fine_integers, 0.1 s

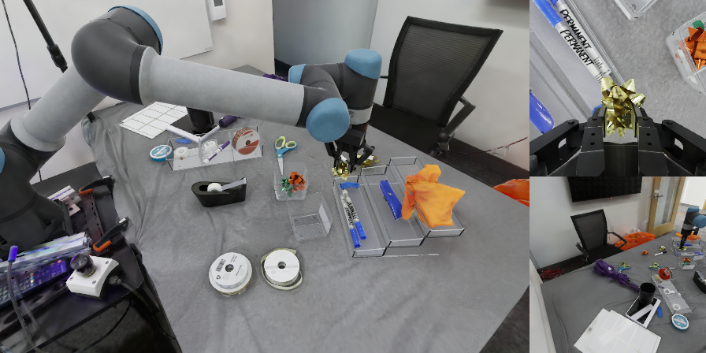R 767 -355 101, -1 1 -100, -39 92 1, 26. Camera 273 -731 613, 39 63 -67, 82 -57 -6
76736,-35518,10075,6228,-30748,-128,2588

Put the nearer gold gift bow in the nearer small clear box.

65937,-39428,12465,5704,-30905,-41,20
